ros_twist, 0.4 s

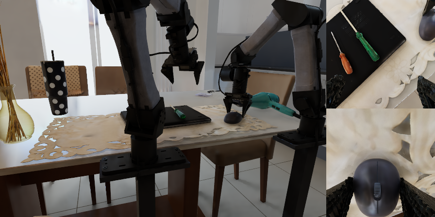R 261 -186 28, -15 16 -98, -82 -57 3, 60. L 235 71 184, 37 -33 -87, -65 -76 1, 93. Camera -423 351 268, 92 -28 -26, -29 -96 0

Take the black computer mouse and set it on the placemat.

right_twist: {linear: {x: -0.006, y: 0.002, z: 0.002}, angular: {x: -0.01, y: 0.05, z: -0.01}}
right_gripper: {position: 0.019}
left_twist: {linear: {x: -0.001, y: 0.001, z: -0.002}, angular: {x: 0.01, y: 0.02, z: 0.01}}
left_gripper: {position: 0.094}
